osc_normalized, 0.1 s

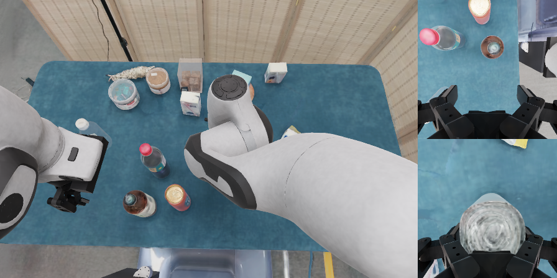R 501 -36 106, -1 -1 -100, -100 9 1, 73. L 321 247 310, -3 1 -100, -100 3 3, 85. Camera 235 -28 840, 36 5 -93, 10 -99 -1

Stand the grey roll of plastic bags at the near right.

[0.004, 0.002, 0.003, 0.000, 0.000, 0.000, 0.24, 0.000, 0.000, 0.000, 0.000, 0.000, 0.000, -1.00]
